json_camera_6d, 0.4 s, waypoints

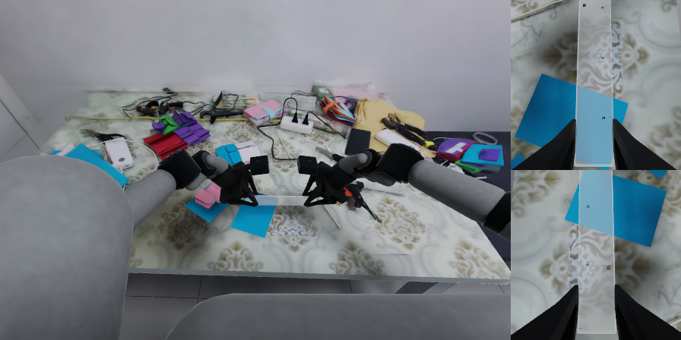R 138 76 665, -58 57 58, 1 -71 70, 29. L -5 75 665, 61 55 57, 0 72 -69, 29. Base. Camera 643, 1 -70 -72
{"right": {"position": [0.138, 0.076, 0.665], "rotation": [-0.815, -0.412, -0.407, 0.009, -0.713, 0.701], "gripper": 0.029}, "left": {"position": [-0.005, 0.075, 0.665], "rotation": [0.793, -0.422, -0.440, -0.002, 0.720, -0.694], "gripper": 0.029}, "base": [0.000, 0.000, 0.000]}

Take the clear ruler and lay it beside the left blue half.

{"right": {"position": [0.138, 0.076, 0.664], "rotation": [-0.815, -0.411, -0.408, 0.009, -0.713, 0.701], "gripper": 0.064}, "left": {"position": [-0.005, 0.075, 0.665], "rotation": [0.792, -0.422, -0.441, -0.003, 0.720, -0.694], "gripper": 0.015}, "base": [0.000, 0.000, 0.000]}
